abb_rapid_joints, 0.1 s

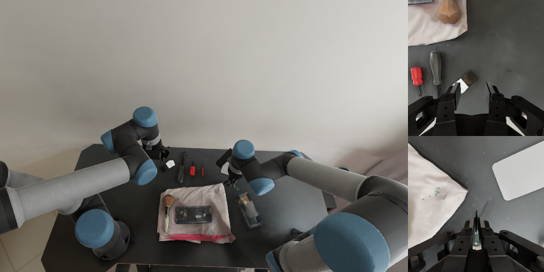R joints -214 -90 135 -136 -90 -22, 265 -102 67, 0 0 -100, 77 -63 0, 5. L joints -182 -108 133 -114 -90 131, 312 245 161, -1 0 -100, 0 100 0, 36. Camera -177 32 1065, 57 1 -82, 5 -100 2
T_ROB_R: MoveAbsJ [-213.9,-90.0,135.4,-135.6,-89.9,-22.2], vmax, fine, tool0;
T_ROB_R: g_MoveTo 5.4;
T_ROB_L: MoveAbsJ [-181.7,-108.3,132.7,-114.0,-90.2,131.0], vmax, fine, tool0;
T_ROB_L: g_MoveTo 35.6;

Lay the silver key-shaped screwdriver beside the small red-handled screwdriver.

T_ROB_R: MoveAbsJ [-212.3,-84.7,129.8,-134.9,-89.8,-6.5], vmax, fine, tool0;
T_ROB_R: g_MoveTo 0.0;
T_ROB_L: g_MoveTo 35.8;
